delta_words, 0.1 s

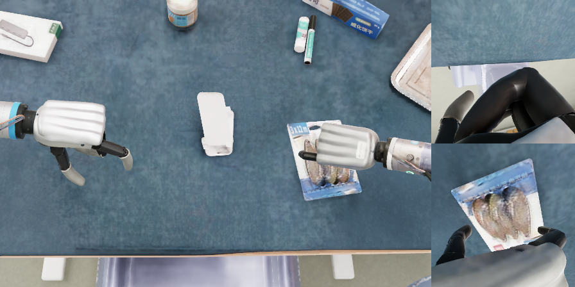R 270 829 368, 8 95 30, -98 2 20, 97, tips 15 75 134, 9 155 141, -6 83 88, -24 75 84, -40 78 72. L -164 707 279, 34 83 -44, 94 -28 21, 75, tips -17 80 132, -8 141 145, 6 79 94, 21 77 75, 36 81 62. Camera 870, 3 90 43, 100 -4 0

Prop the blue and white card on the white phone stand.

R down 2 near 1 tipaway 0 open 7t500501500 L right 0 tipaway 0 open 6t500501500i500499500
